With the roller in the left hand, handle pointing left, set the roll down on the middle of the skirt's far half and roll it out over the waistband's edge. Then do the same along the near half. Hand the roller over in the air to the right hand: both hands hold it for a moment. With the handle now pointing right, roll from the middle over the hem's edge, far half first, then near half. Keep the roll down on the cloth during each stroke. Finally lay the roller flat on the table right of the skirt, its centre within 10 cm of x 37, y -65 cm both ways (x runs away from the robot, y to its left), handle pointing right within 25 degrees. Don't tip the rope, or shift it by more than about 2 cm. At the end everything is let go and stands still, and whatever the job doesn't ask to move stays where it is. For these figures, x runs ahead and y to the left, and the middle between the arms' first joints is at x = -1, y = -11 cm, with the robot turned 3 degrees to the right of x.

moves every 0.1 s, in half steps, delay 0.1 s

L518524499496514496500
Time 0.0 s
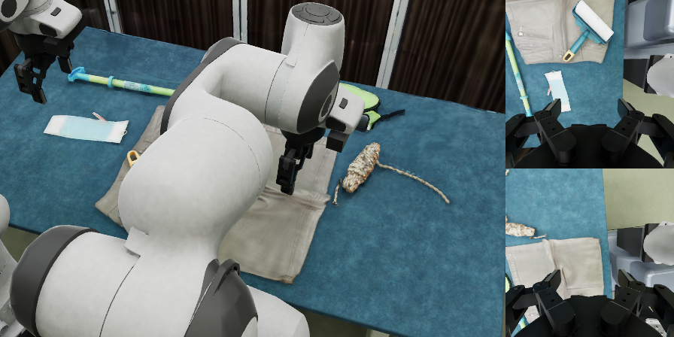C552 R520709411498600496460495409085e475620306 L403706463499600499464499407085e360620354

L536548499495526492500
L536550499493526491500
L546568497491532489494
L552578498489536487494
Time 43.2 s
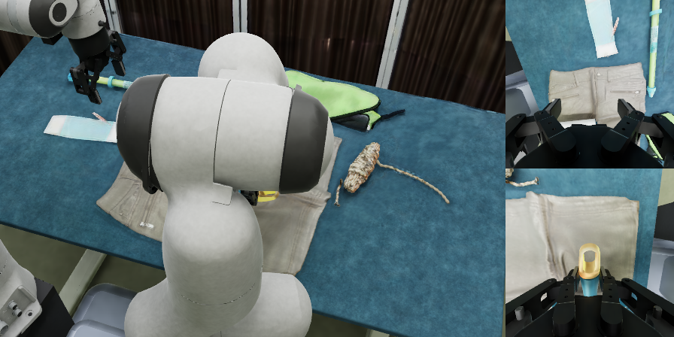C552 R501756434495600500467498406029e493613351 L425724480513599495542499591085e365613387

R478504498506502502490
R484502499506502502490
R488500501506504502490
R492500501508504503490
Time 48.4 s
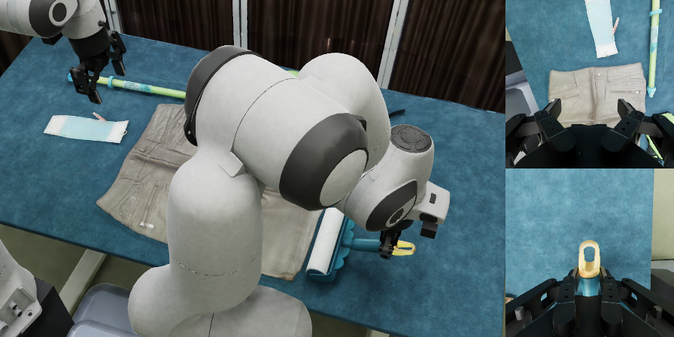C552 R570761407508600500467503406029e505616355 L425724480513599495542499591085e365613387

R516462495
R509476493
R507488490494502500490
R507494488492502499490
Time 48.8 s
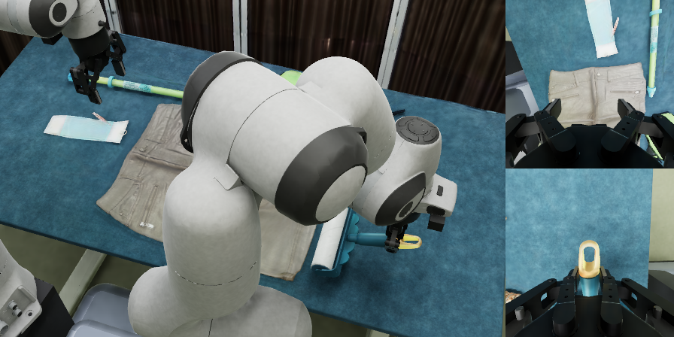C552 R571757408508600501467503406029e505615352 L425724480513599495542499591085e365613387

R507496488492504499490
R509496493494504500490
R508494497
R506496500
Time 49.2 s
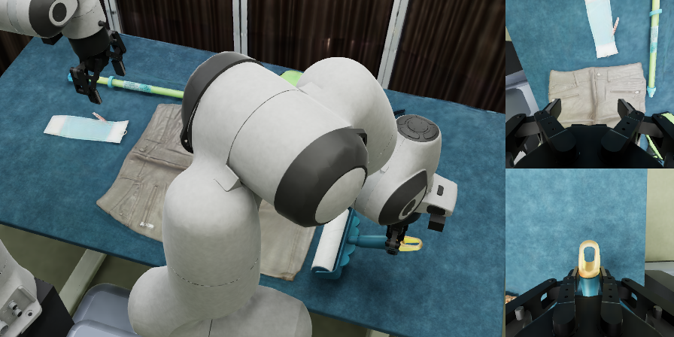C552 R572757406508600498466501406029e505615352 L425724480513599495542499591085e365613387

R504498500
hold
hold
hold
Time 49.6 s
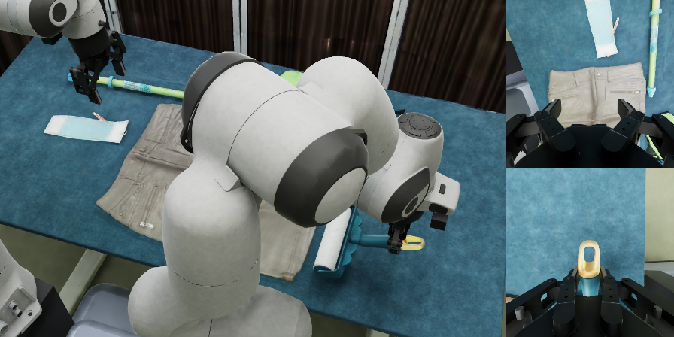C552 R572757406508600498465501406029e505615352 L425724480513599495542499591085e365613387

R525514494503498512490
R549526486508498523490
R555528486508498523490
R578540482508498525490
R584550482508496529490
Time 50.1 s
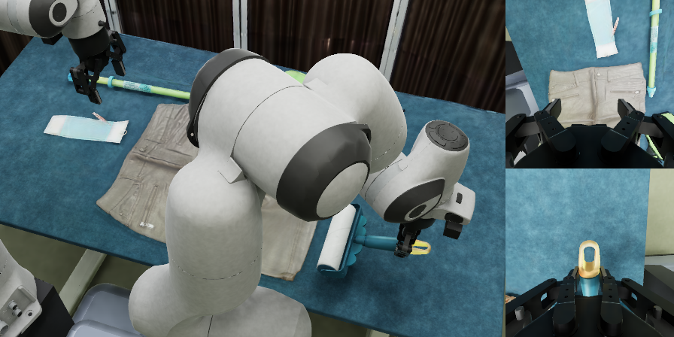C552 R578758403495600503464501407029e508617357 L425724480513599495542499591085e365613387

R569548489506496525490
R575556491508496527490
R577562492510496529490
R566558497508496525490
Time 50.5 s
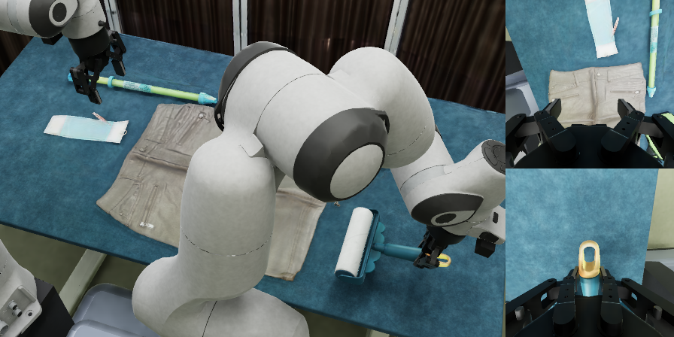C552 R586762400483598507464500407029e515622365 L425724480513599495542499591085e365613387

R569574495508496523490
R566586497508496523490
R554586502509496521490
R542584505507498515490
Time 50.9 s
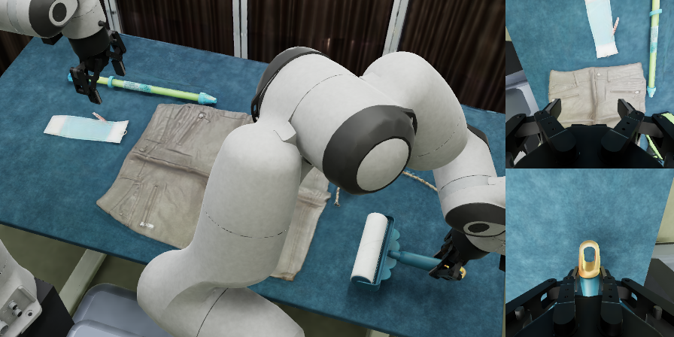C552 R596770398471595510465499406029e526630372 L425724480513599495542499591085e365613387

R527578510505498508490
R513560513506498506490
R507542515506498504490
R505528512506500502531
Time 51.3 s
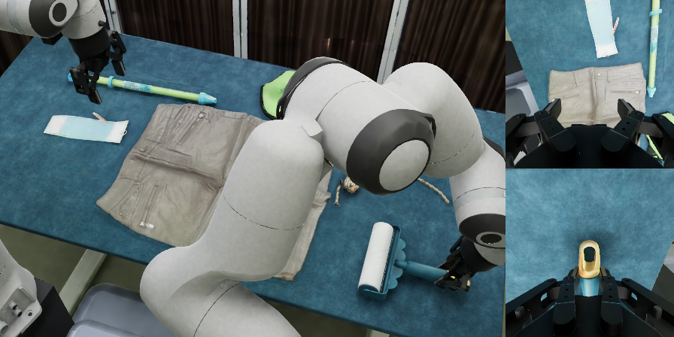C552 R597776398468594509466498406029e531635375 L425724480513599495542499591085e365613387

R507520511508500501531
R505518508506502500531
R504520506506500500523
R506500502504500500540
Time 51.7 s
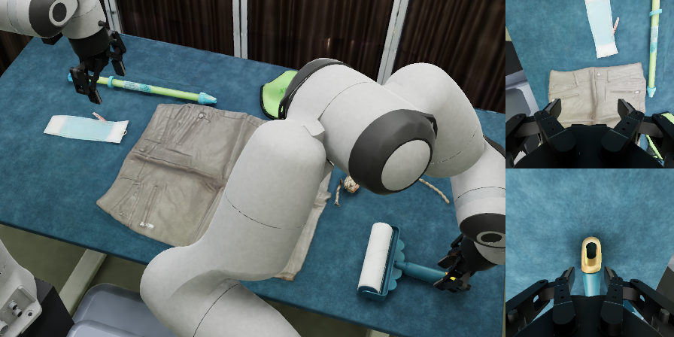C552 R598776399468594511466500406053e532636376 L425724480513599495542499591085e365613387

R508478499502500500532
R514434495502500500524
R519398493500500500515
R519366487500500500507
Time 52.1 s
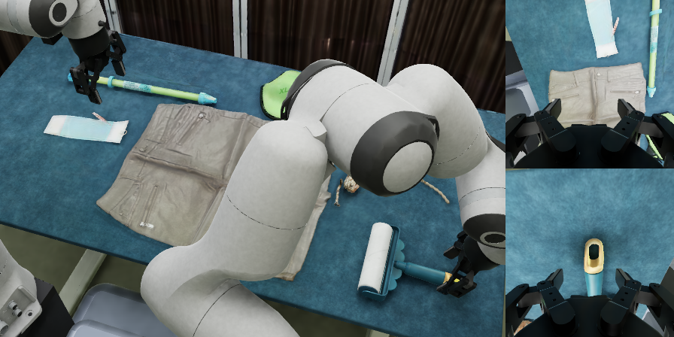C552 R601770399467594513466501406085e531634373 L425724480513599495542499591085e365613387

R517350485
R507386486
R495428488
R487470489494502500500
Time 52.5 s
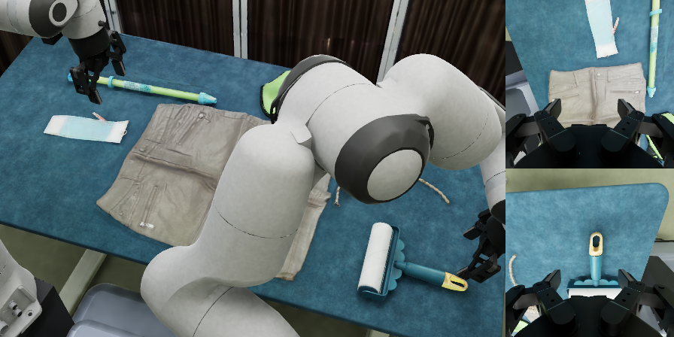C552 R604754399468594515466504406085e528629368 L425724480513599495542499591085e365613387

R485496489492500501500
R483504487492500501500
R485504487492500499500
R487502491494500500500
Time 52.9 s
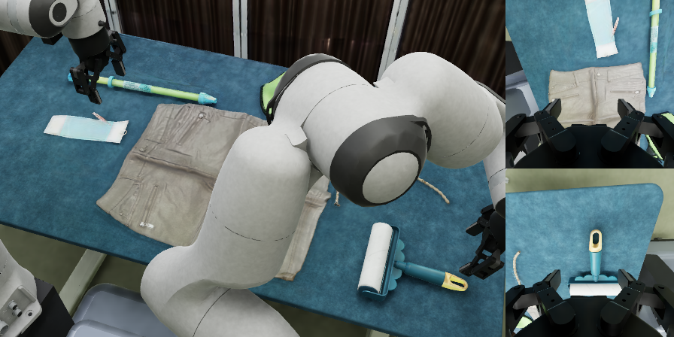C552 R603754398467594514466502406085e527628367 L425724480513599495542499591085e365613387

R490500495
R496496498
R500494498
R502494498
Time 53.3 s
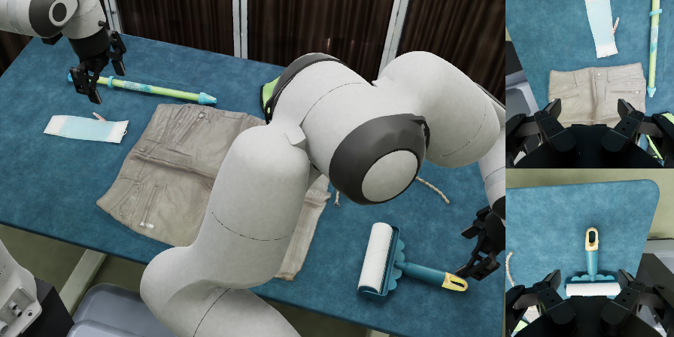C552 R602754398467594512466500406085e526628367 L425724480513599495542499591085e365613387

R502494498
hold
hold
hold
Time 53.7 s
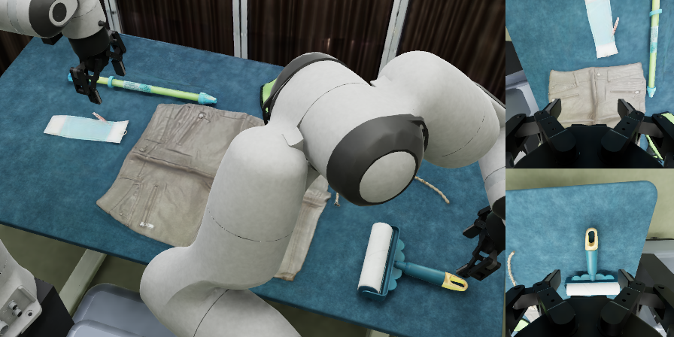C552 R602753397468594512466501406085e525627367 L425724480513599495542499591085e365613387

hold
hold
hold
hold
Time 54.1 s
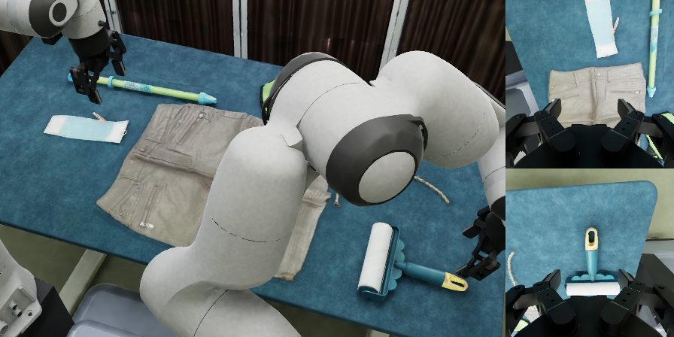C552 R602753397468594512466501406085e525627367 L425724480513599495542499591085e365613387

hold
hold
hold
hold
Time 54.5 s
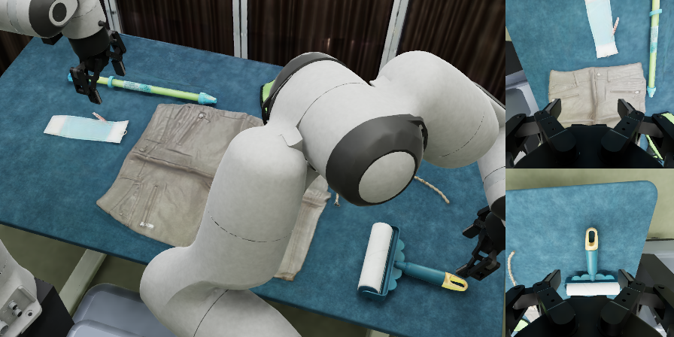C552 R602753397468594512466501406085e525627367 L425724480513599495542499591085e365613387

hold
hold
hold
hold
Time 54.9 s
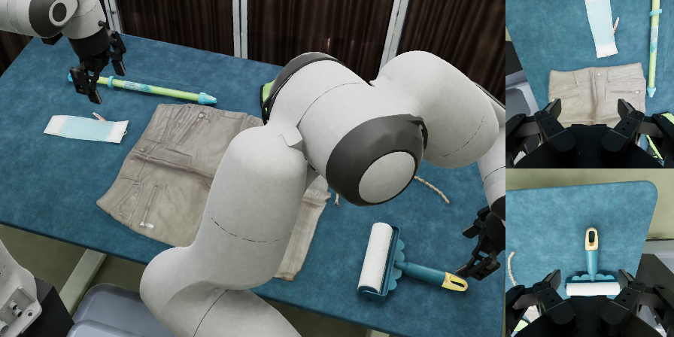C552 R602753397468594512466501406085e525627367 L425724480513599495542499591085e365613387

hold
hold
hold
hold
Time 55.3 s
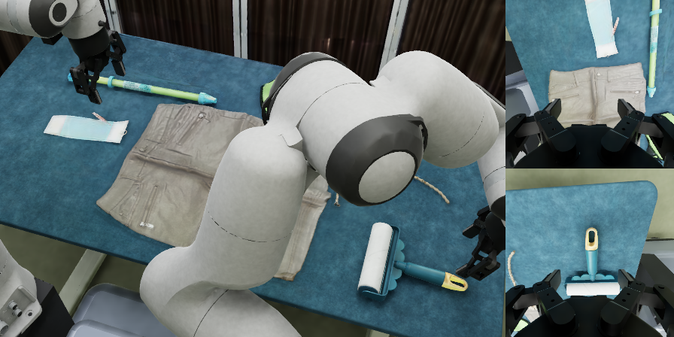C552 R602753397468594512466501406085e525627367 L425724480513599495542499591085e365613387

done
